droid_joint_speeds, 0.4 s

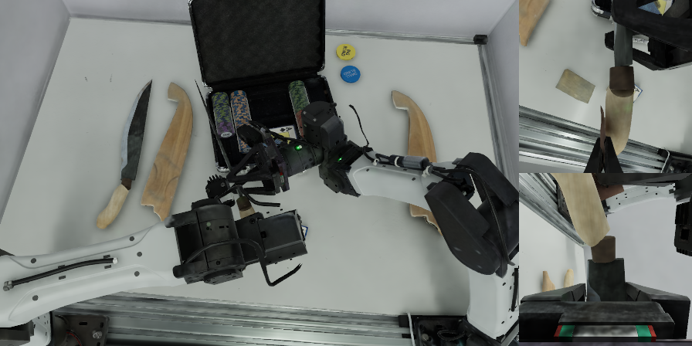R joints 42 124 73 36 -70 86, 259 48 169, -39 92 -8, 13 14 98, 41. L joints -75 109 104 -75 -15 -96, 148 31 190, 31 -8 -95, 34 -92 19, 4. Camera -5 7 851, 38 0 -92, 1 -100 0

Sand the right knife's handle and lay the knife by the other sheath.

[0.00, 0.00, 0.00, -0.01, -0.01, 0.00, 0.72, 0.00, 0.01, 0.02, 0.01, 0.49, 0.01, 1.00]
